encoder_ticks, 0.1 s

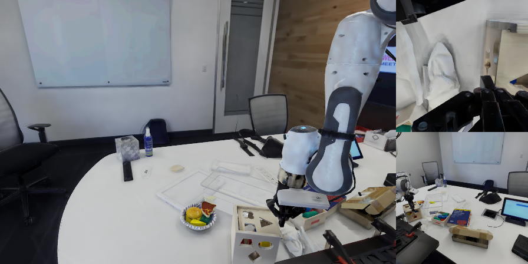R joints 24 24 -4 -157 -19 183 61, 333 154 135, 2 1 -100, 38 92 2, 0. Camera -157 618 681, 89 -28 -35, -29 -96 3
2325,2325,2001,256,1834,4132,2740,0

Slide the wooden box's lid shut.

2322,2327,2024,276,1845,4097,2752,0
